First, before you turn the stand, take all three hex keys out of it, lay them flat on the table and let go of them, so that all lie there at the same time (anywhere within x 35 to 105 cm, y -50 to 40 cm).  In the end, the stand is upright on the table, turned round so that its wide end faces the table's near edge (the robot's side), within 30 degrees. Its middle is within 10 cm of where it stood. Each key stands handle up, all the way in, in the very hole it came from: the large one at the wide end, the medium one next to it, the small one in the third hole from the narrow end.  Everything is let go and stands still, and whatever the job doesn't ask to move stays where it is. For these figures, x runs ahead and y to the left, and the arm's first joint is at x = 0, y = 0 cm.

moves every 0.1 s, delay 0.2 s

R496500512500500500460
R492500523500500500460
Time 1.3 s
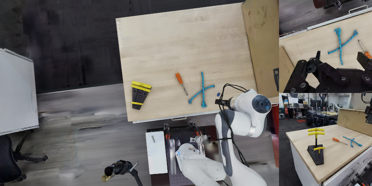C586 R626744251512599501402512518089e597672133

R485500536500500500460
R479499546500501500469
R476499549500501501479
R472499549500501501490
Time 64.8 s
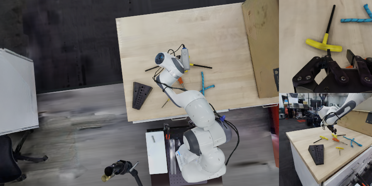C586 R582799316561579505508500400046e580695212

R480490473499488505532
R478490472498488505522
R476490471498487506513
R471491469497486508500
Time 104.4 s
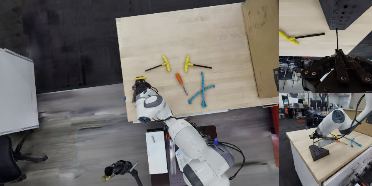C586 R503790293494566575400501491005e573679185

R497497496
R499497497
R501497498
R502497499
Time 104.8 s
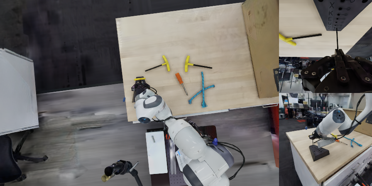C586 R501790292492567574401500489005e573679185

R502497499
R502499499
R502500498
R502501498
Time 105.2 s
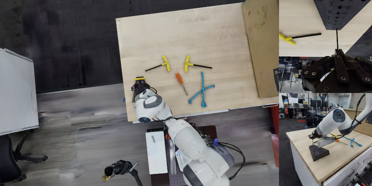C586 R501790292492567574401500489005e573679185

R502501498
R502501498
R502501498
R502501498
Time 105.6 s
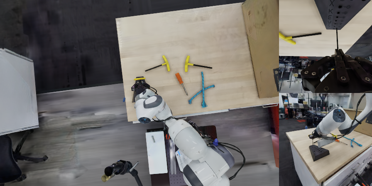C586 R501789292492567574401500488005e573679184

hold
hold
hold
hold
hold
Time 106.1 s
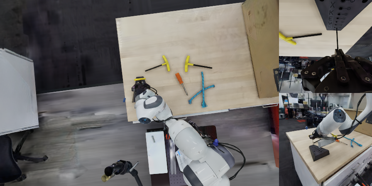C586 R501790292492567574401501488005e574678184

R502502499
R503503498
R503504498
R502505499
R501503500
R500502501
hold
